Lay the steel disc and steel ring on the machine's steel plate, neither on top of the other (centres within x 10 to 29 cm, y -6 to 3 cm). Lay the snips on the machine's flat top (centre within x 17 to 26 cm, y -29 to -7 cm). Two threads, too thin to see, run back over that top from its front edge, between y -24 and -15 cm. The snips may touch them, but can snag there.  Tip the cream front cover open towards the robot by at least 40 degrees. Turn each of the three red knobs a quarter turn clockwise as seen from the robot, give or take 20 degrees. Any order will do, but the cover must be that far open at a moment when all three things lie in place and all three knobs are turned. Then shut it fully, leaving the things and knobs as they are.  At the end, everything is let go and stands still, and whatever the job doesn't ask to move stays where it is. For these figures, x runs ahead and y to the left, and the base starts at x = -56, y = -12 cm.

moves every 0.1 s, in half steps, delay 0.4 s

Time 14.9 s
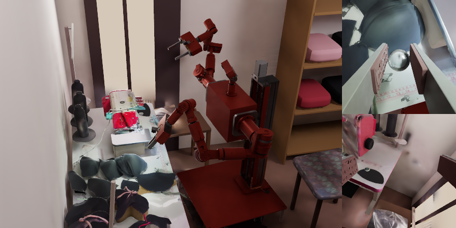C534 R508799876413535466455470584094e572820947 L475846703445583508514499599025e547838671 E489531

L451516545500510500490e501470518
L458522526
L465526517
L478524509
L489520505
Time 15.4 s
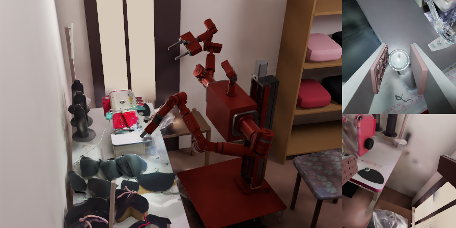C534 R508799876413535466455470584094e572820948 L463847721446582518531500595025e546831681 E489531

L496512501e502500486
Le502494486
hold
hold
hold
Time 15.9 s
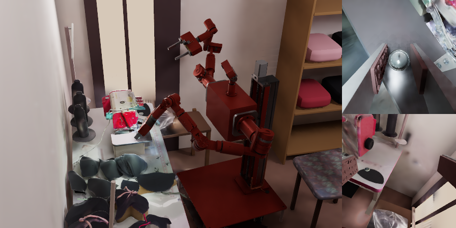C534 R508799876413535467456470585094e572820948 L458852724446582519532500595025e545831684 E489531

L500500500500500500514
L500500500500500500514
L500500500500500500506
hold
hold
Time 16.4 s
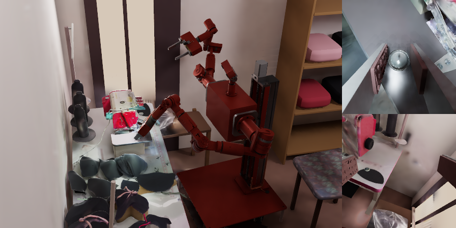C534 R508799876413535467456470585094e572819947 L458852724446582519532500595033e545830683 E489531

hold
R488518486499506494492
R474536470498510488492
R459560450497516481483 L511478495
R447580434496522475485 L521458493
R442588429496524471482 L543456482e510474457
R442590427496524471485 L562460475e513484437
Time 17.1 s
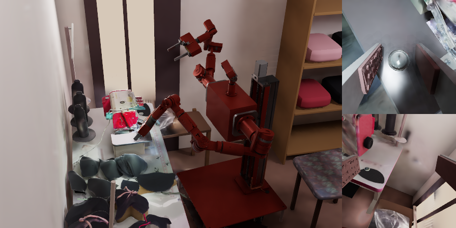C534 R505803873413539470458473587088e573813944 L458852724446582519532500595038e546829681 E489531

R442590427498524471486 L571472454500498500500
R442590427498524471489 L575482440500496500500
R442590427498522471491 L581486427500494500500
R442592427498522469494 L588486418
R442592427496524469500e398434348 L592482418500494500500
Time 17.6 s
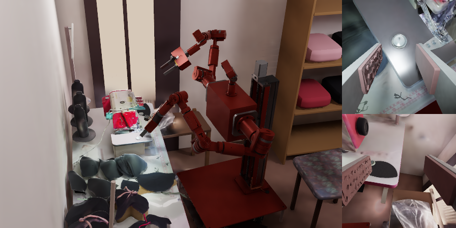C534 R490825853421559485474489596055e573785926 L471842718446582518532500595038e548826671 E489531

R444594427496524471500e389462355 L594476418500492500500
R449584434498522473500 L586472431
R454578439497518475500 L577472440500496500500
R460574456496514483500 L555478457
R464574473498510488500 L534486473500498500500
